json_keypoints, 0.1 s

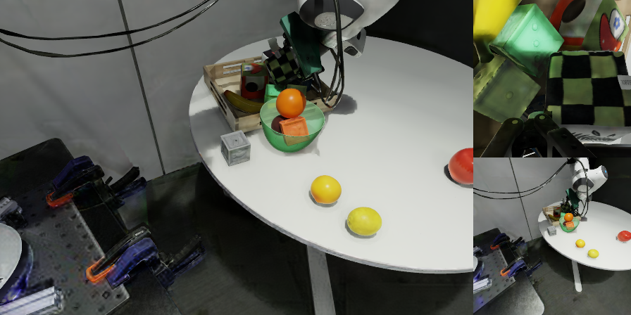R 774 85 110, 8 64 -76, 10 75 65, 71. Camera 158 -384 511, 47 52 -71, 74 -67 1
{"arm": {"points": [763.9, 7.5, 201.5, 769.1, 50.6, 80.8, 778.5, 119.0, 139.7]}}

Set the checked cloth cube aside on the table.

{"arm": {"points": [760.1, 6.0, 214.3, 766.3, 64.8, 106.8, 771.5, 102.9, 140.0]}}
